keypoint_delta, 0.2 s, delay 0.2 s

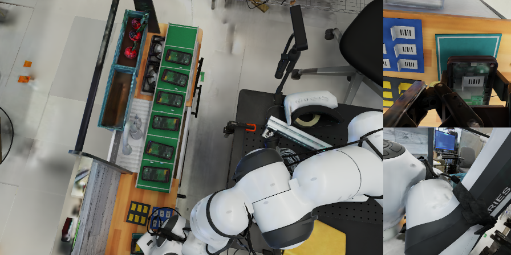R -151 1250 -159, -26 96 1, -6 0 -100, 59. Camera 1291, 0 97 25, 100 0 0

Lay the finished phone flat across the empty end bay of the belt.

R510426546504501463508502544
